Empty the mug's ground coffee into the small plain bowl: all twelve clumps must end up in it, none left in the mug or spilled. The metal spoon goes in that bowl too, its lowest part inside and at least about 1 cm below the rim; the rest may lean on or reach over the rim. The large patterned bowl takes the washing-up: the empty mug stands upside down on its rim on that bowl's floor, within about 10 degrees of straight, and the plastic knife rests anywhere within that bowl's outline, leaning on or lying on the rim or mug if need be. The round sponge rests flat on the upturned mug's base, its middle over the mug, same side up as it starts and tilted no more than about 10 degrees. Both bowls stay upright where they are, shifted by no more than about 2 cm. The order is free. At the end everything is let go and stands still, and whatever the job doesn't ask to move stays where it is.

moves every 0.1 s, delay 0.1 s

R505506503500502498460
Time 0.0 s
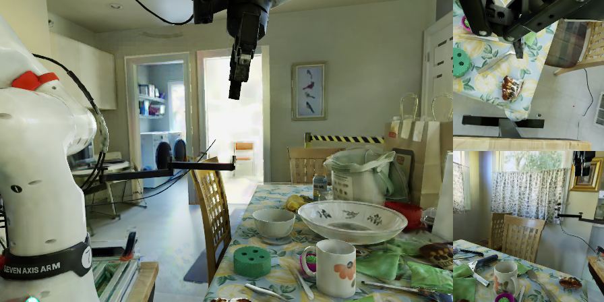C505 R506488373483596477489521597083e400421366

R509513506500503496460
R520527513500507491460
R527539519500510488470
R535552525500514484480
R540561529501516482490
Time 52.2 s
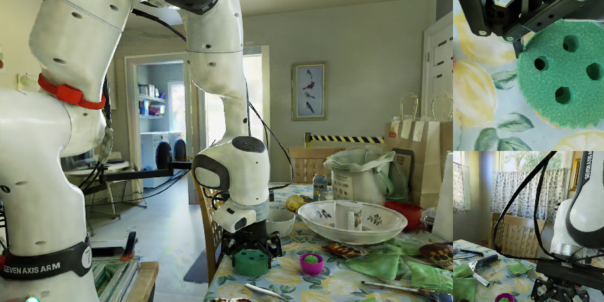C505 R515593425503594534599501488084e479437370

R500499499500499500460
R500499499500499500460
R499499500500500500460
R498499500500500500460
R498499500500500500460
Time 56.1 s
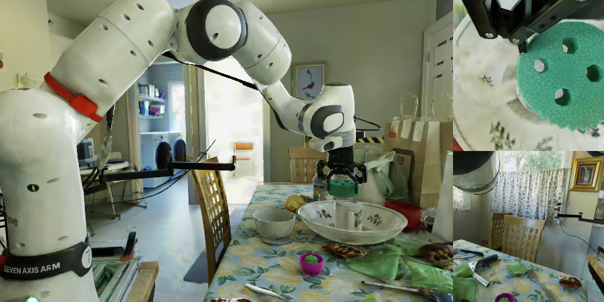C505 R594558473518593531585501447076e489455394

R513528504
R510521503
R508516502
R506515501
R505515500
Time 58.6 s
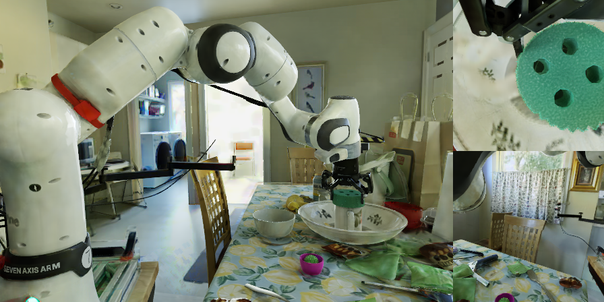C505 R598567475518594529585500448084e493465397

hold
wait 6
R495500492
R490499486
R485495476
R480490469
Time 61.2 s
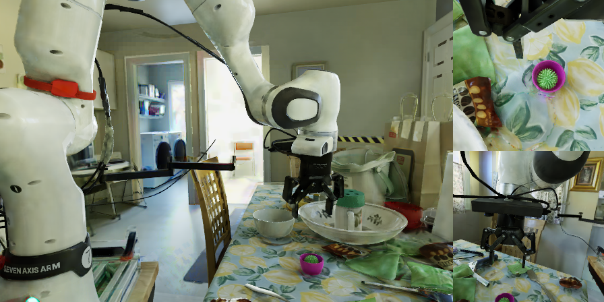C505 R549561419496599514597500524084e464427373

R444519446492465494500
R451519452493468494500
R457516457494471494500
R470510469496477494500
R481505477497482494500
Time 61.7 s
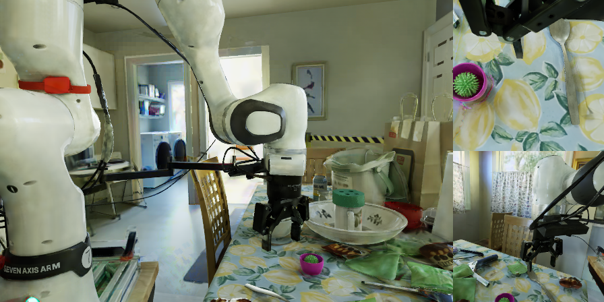C505 R528570398495600503579502561084e454422371

R494500488498488495500
R503496495499493496500
R509495500500496496500
R512494501500498496500
R512495502501498497500
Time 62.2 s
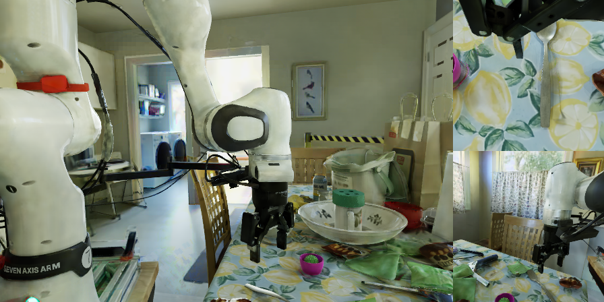C505 R521572393497600500572503569084e450420370

R512495502501498497500
R511496502
R508497502
R506499502
R504500502
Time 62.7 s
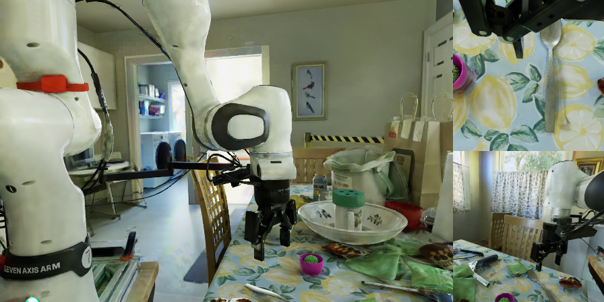C505 R524571394500600500571500571084e449420370

R502501501
hold
hold
R500502501
R499502501
R499502501
R499502501
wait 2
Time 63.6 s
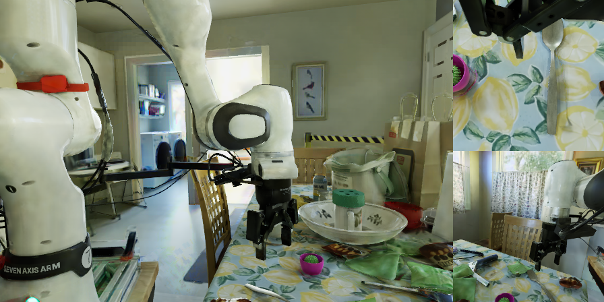C505 R524571394500600500571500571084e449420370

hold
hold
hold
hold
R496506504500501500460
R492512508500502500460
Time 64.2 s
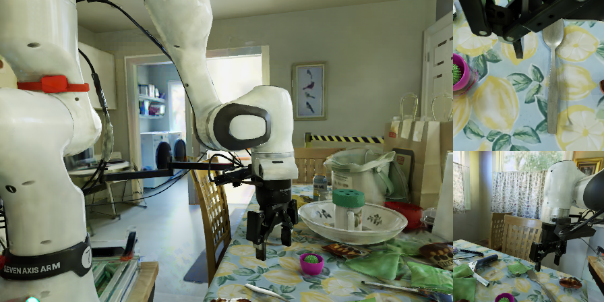C505 R524571394499600501570500571082e450421370

R487524513500503500460
R483535517500504499468
R484543515500504500478
R487547512501504500488
R493542506501503500500
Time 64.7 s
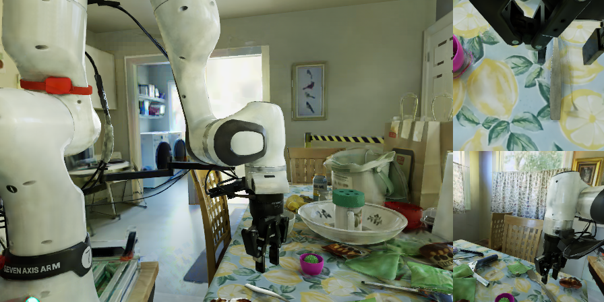C505 R521580398499600500571501570040e458423370

R497535503501503500500
R501526502
R503520503
R503512503
R502506503
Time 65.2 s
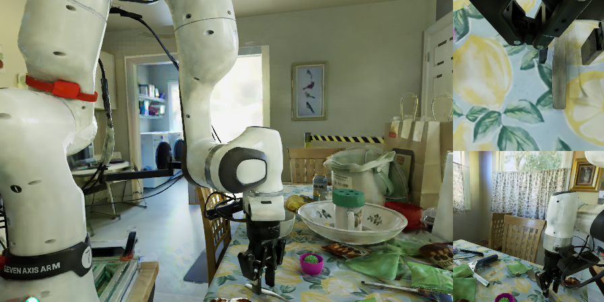C505 R519592398498600501572501570038e469429371

R502502503
R501500502
R501500502
hold
hold
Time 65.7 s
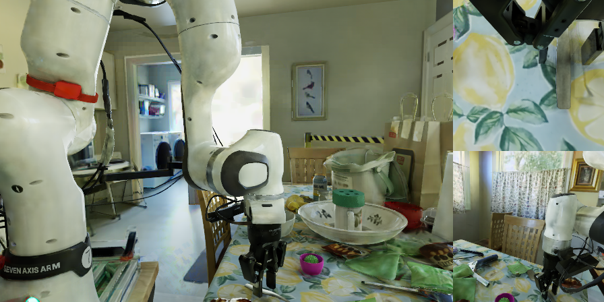C505 R519593399498600501572501569039e471430372

hold
hold
hold
hold
hold
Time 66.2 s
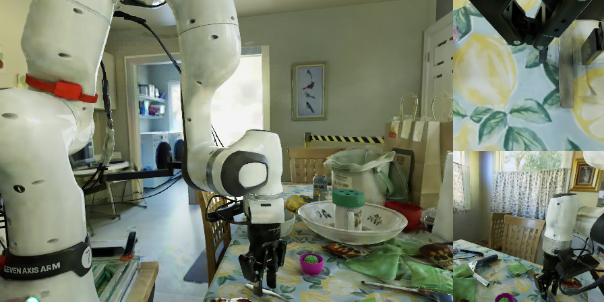C505 R520593399499600500573500568039e471431373

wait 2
R499499500500500500462
R499499500500500500462
R499499500500500500465
R500499500500500500475
R500499500500500500485
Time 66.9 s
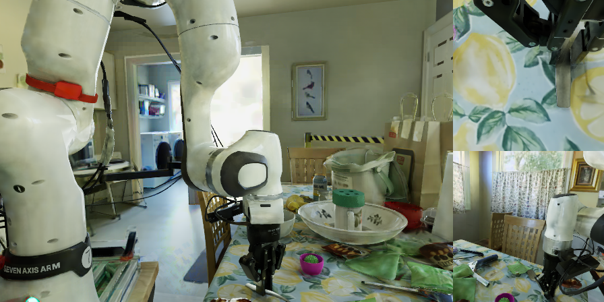C505 R519593399499600500573500568016e471430373

R500499500500500500485
R500499500500500500485
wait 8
R498490502
R496481504
R496461503
R495443499
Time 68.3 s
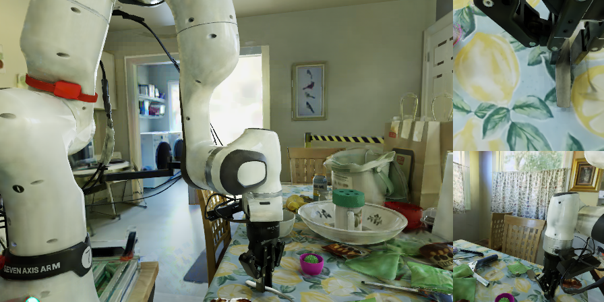C505 R519591401500600502573499568015e468429373

R496432497498498501490
R495427496497496501490
R494436502497491502490
R494447510498486504490
R495463522499479506490
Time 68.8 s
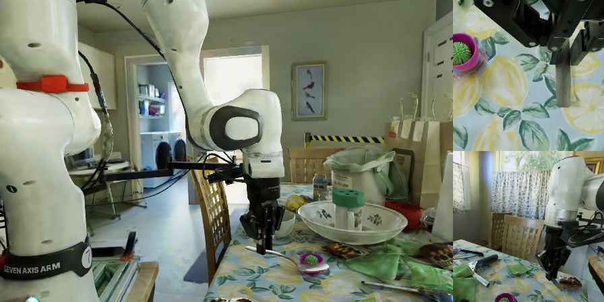C505 R520570403499600500570500571015e448420372

R498475533500474509490
R501484546501468511490
R504490553502465513490
R505494558502463515490
R507497559501462516490
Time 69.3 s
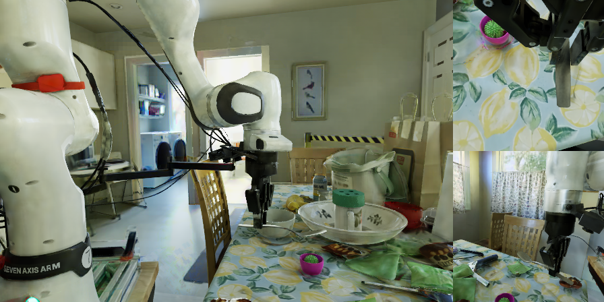C505 R519560414493600496541507591015e443419374

R509499558501461516490
R511500558500461515490
R511500558500461515490
R511500558500461515490
R511500558500461515490
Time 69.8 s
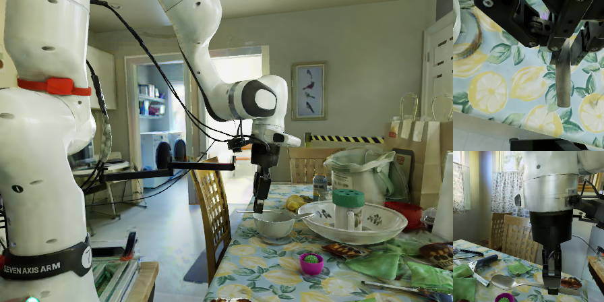C505 R520557433482598488492511599015e456424378

R511500557500461515490
R511500557500461516490
R511500557499462516490
R511502554499465515490
R511505550499468514490
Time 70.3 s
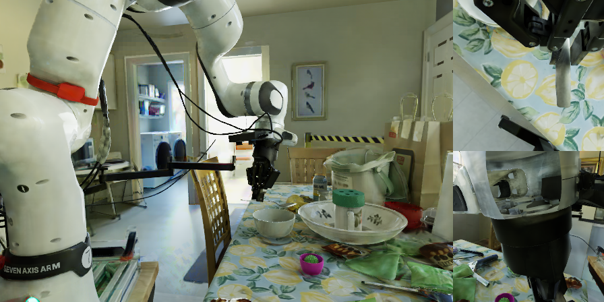C505 R522555452477594476445508583015e470433385

R510514541500474512490
R509522533500480510490
R507536523500487508490
R505546516499492506490
R504547511499495505490
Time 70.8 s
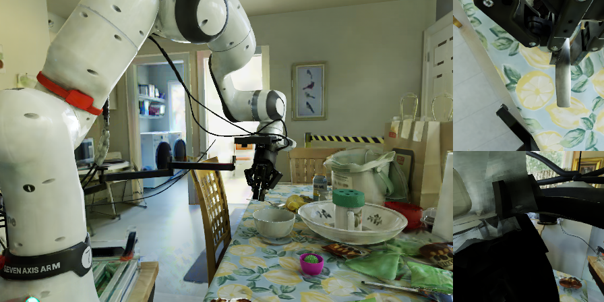C505 R524560464477592469424503565015e480444393

R504545509499497504490
R505537509500497503490
R505530509e507520515
R505520509e503513513
R505512508
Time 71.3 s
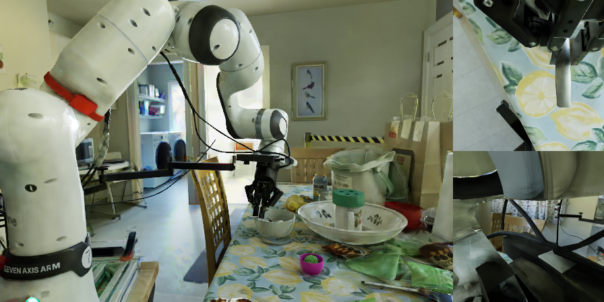C505 R524573465474591467423501563015e485452397

R503507508
R503505507
R502506506
R501506506
R499505505
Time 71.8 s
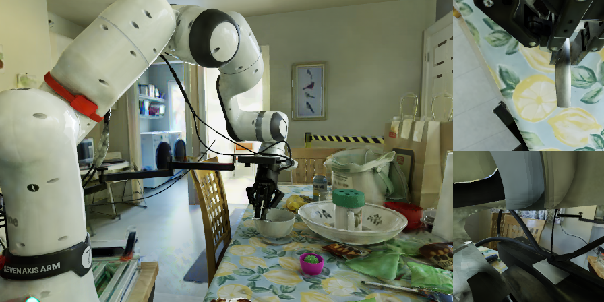C505 R525575465476591466422502562015e485453399

R498504504
R498501502
hold
hold
hold
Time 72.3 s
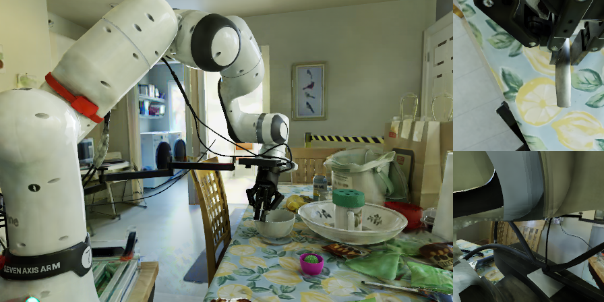C505 R525576467474591467421500562015e485455400

hold
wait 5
R500499499500501499521
R500499499500501499521
R500499499500500499521
R499499499500500499512
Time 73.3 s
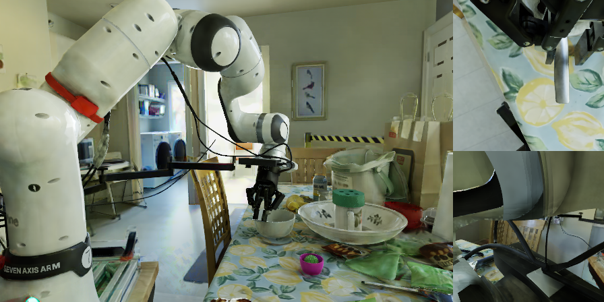C505 R525576467474591467422500562029e485455400

hold
hold
R499500498
R499500498
hold
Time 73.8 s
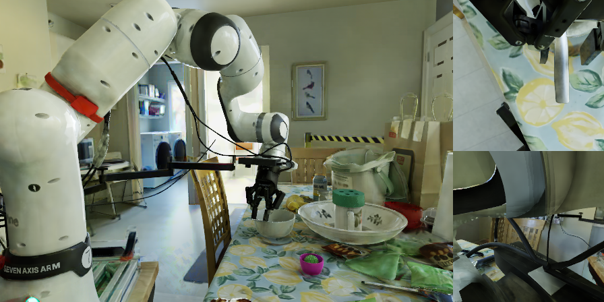C505 R525576467475591468421500562036e485454400

hold
hold
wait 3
R503493503
R505486506
R508468510
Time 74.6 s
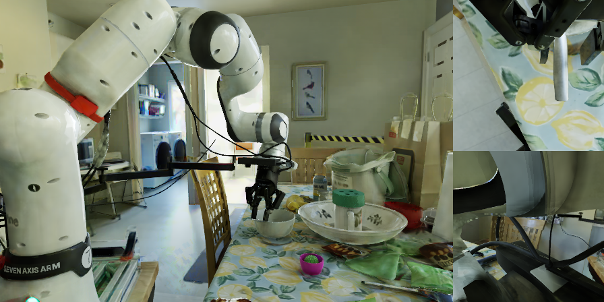C505 R525575467475591468422501562036e485453399

R509452513
R507440512
R503433510499500503500
R500443507499499504500
R498455504500499504500
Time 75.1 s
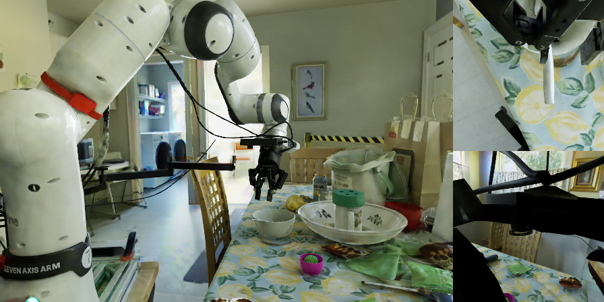C505 R528558470477592468423503563036e482449398

R497474502500499504500
R497488501499498504500
R496495500499498505500
R496498501499498505500
R497498502500498505500
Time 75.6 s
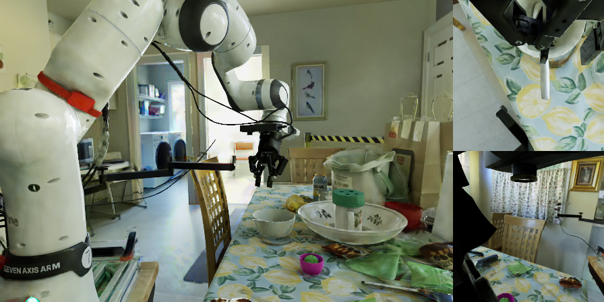C505 R529550470478592468423503563036e479446398

R497498502500498505500
R498499503500499504500
R500500504
R500502504
R500502503
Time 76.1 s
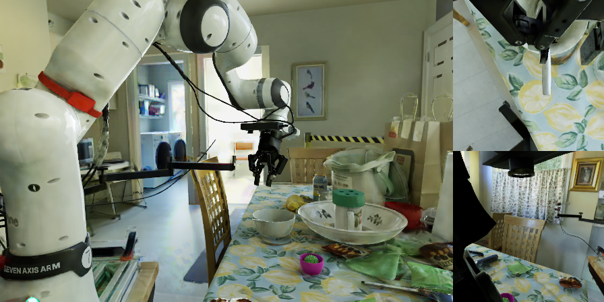C505 R528549470475591468422501562036e480447398

R500502502
hold
hold
hold
hold
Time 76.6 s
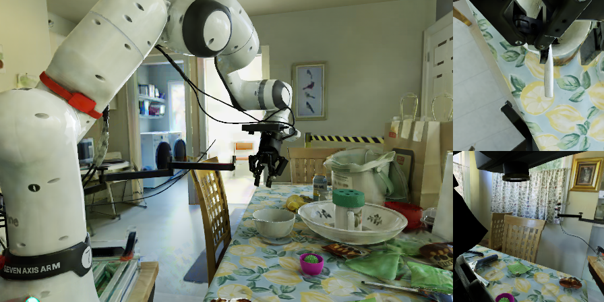C505 R528550471474591468422499562036e481448398

hold
hold
hold
hold
hold
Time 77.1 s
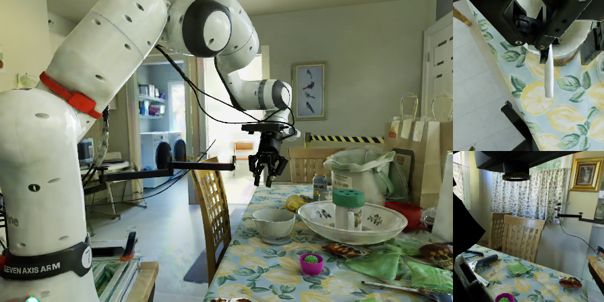C505 R528550471474591468422499562036e481448399

hold
hold
hold
hold
hold
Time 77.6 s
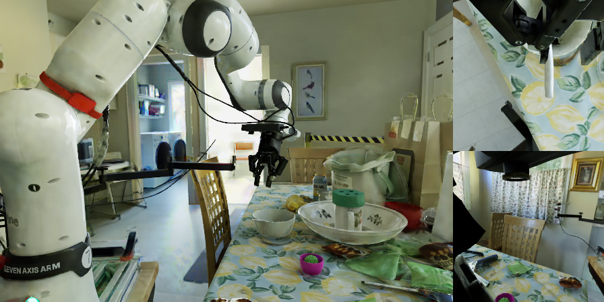C505 R528550471474591468422499562036e481448399

done
